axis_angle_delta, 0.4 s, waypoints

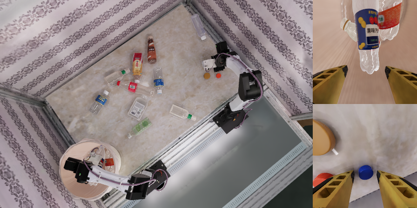R 296 -438 17, 17 -8 -98, 89 -41 19, 46. L 205 530 169, -14 30 -94, -77 -63 -8, 78. Camera 148 148 1368, 12 -9 -99, -61 -80 0

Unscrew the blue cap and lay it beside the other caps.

right position: 0.1 -0.1 2.1; rotation: 0.41 0.91 0.00 0.1; gripper: 4.7
left position: 0.8 -0.8 4.5; rotation: 0.29 -0.94 -0.16 9.4
